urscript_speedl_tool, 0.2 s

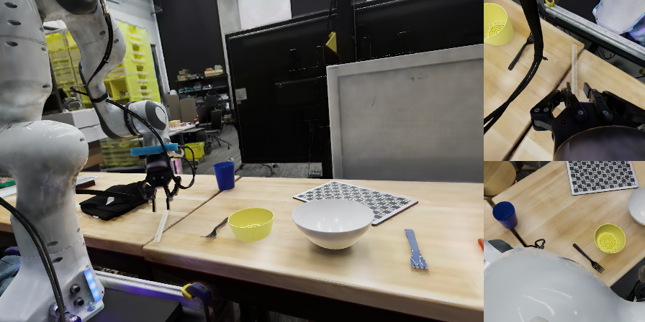R -291 326 876, 5 86 -51, -99 -1 -11, 38. Camera 371, -3 23 97, 99 13 0

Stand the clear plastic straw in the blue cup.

speedl(in_tool([-0.018, -0.002, 0.030, 0.00, 0.00, 0.00]), a=5)
rq_move(146)
